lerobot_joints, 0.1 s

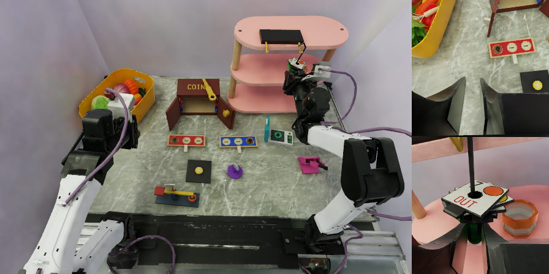R joints 5 97 53 57 2 10, 513 -247 277, 97 8 22, 12 -98 -17, 18. L joints -5 47 50 -34 4 2, 271 277 234, 86 -13 -50, -15 -99 1, 18. Camera -144 44 846, 55 1 -83, 2 -100 1
{"right_j1.pos": 5.5, "right_j2.pos": 97.4, "right_j3.pos": 53.2, "right_j4.pos": 56.7, "right_j5.pos": 1.6, "right_j6.pos": 9.5, "right_grip.pos": 21, "left_j1.pos": -4.7, "left_j2.pos": 46.8, "left_j3.pos": 50.0, "left_j4.pos": -33.6, "left_j5.pos": 4.1, "left_j6.pos": 2.0, "left_grip.pos": 21}

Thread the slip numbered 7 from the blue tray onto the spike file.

{"right_j1.pos": 5.5, "right_j2.pos": 97.5, "right_j3.pos": 53.2, "right_j4.pos": 57.0, "right_j5.pos": 0.8, "right_j6.pos": 9.5, "right_grip.pos": 0, "left_j1.pos": -4.7, "left_j2.pos": 46.8, "left_j3.pos": 50.0, "left_j4.pos": -33.6, "left_j5.pos": 4.1, "left_j6.pos": 2.0, "left_grip.pos": 21}
